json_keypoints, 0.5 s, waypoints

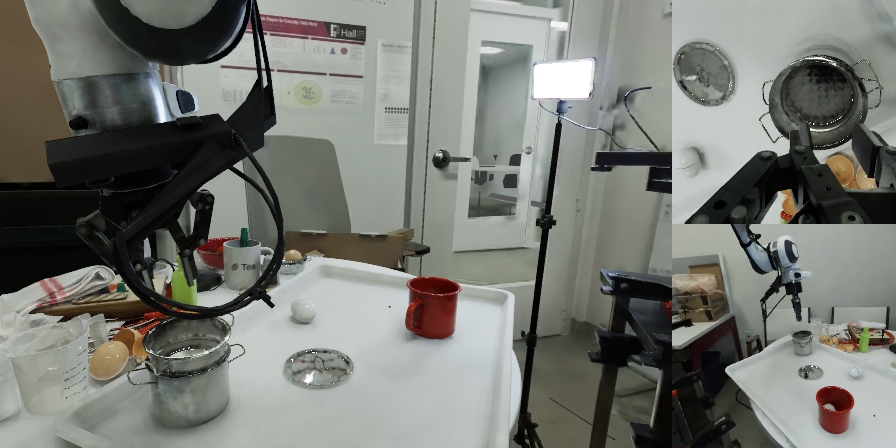R 682 161 171, -4 -21 -98, 61 77 -19, 36. Camera 345 485 323, 38 -90 -20, -92 -39 1
{"arm": {"points": [686.4, 187.0, 288.0, 665.0, 139.8, 176.2, 699.0, 183.1, 165.4]}}

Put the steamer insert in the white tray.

{"arm": {"points": [714.1, 208.0, 262.3, 687.2, 161.7, 151.4, 723.5, 202.3, 139.6]}}
